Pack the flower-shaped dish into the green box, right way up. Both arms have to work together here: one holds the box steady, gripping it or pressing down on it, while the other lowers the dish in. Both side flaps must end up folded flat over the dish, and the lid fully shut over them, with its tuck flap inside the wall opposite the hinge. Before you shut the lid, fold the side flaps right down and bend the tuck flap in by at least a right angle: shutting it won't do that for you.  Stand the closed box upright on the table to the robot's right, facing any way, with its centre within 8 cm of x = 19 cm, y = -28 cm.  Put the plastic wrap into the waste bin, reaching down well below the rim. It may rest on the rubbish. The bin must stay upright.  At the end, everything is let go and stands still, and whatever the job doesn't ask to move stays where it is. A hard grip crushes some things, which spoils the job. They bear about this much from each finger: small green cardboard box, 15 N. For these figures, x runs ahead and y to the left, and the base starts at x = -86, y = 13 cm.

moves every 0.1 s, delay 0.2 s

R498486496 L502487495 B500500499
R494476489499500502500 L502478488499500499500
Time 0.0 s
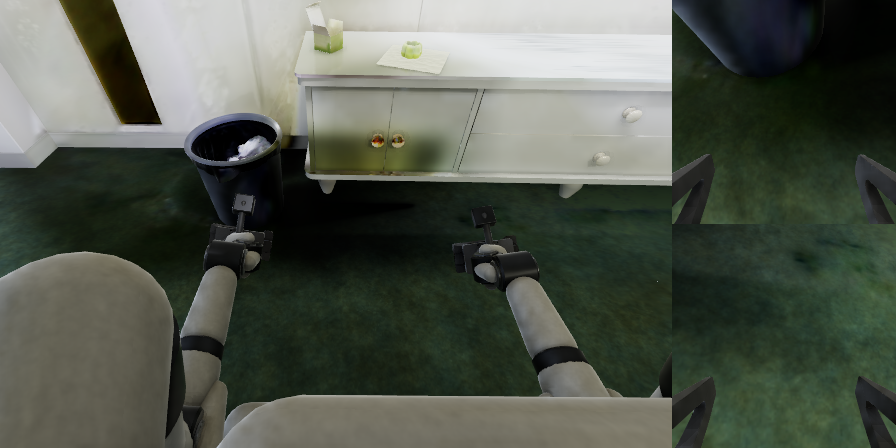C545 R587657383517566573597476499089e573603266 L444652390489563576598519498089e453603270

R492461485500500503500 L503463484499500498500
R494456480499500503500 L502459478498499498500
R494456477498500503500 L500454477499499498500
R493456478499500502500e497505489 L501454477499499498500
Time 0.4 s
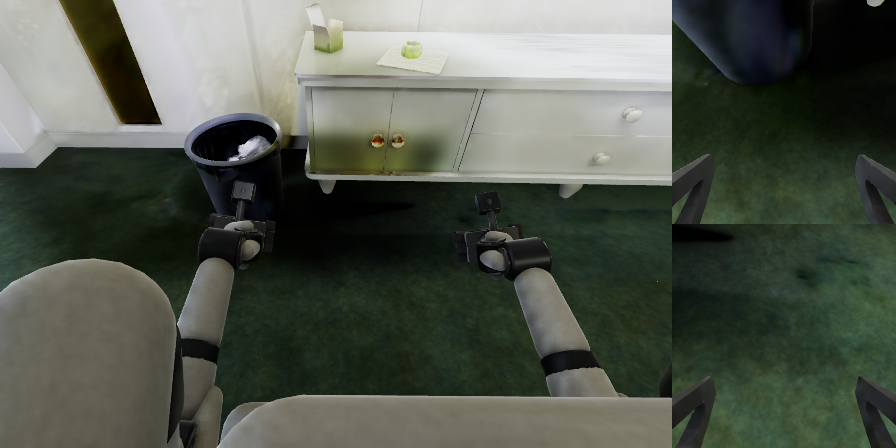C545 R582640379513566574598481499089e574604262 L448636385492564577599516497089e451604266

R492454479499500503500e494504494 L502455477499499498500e503503493
R491455480499501504500 L503454478499499498500e504502498
R491452482500500503500 L504453479499499497500
R488451482499500504500 L504452480499499497500
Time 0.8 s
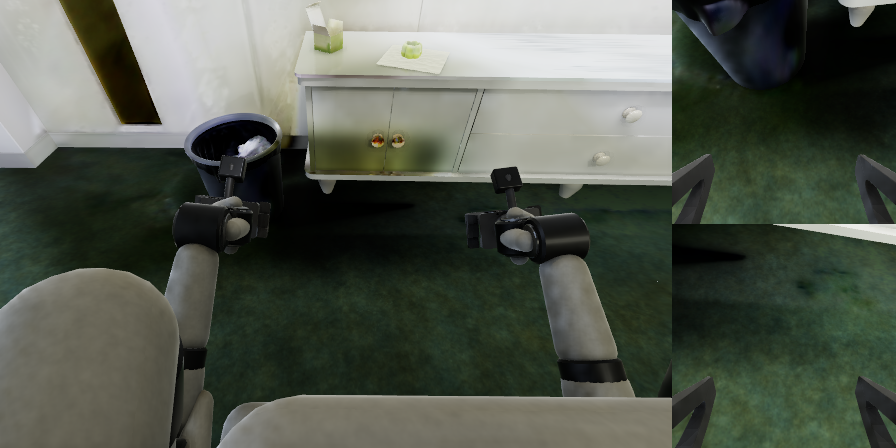C545 R580619371512566574599484498089e573605260 L450616376494565576599513498089e451604264

R490449483500500504500 L505449482500499497500
R490448486501500504500 L506448482500500497500
R496470491 L502470489
R500471496500496502500 L497469490501502499500
